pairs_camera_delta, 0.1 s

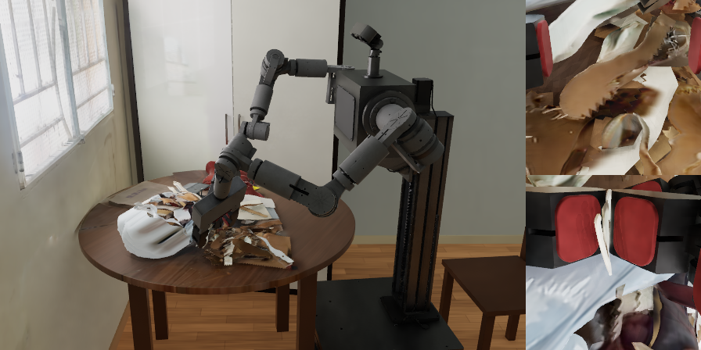R -189 179 1875, -26 80 -54, -11 -58 -81, 2. L -169 194 1842, -15 47 87, 79 -48 39, 106. Camera 880, 0 -94 -34

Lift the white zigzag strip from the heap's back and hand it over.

R: position x=+0 y=-3 z=+0 rotation rx=+0.1 ry=+0.4 rz=-0.3 grip=-1 | L: position x=+2 y=-10 z=-10 rotation rx=+0.0 ry=+0.1 rz=-0.2
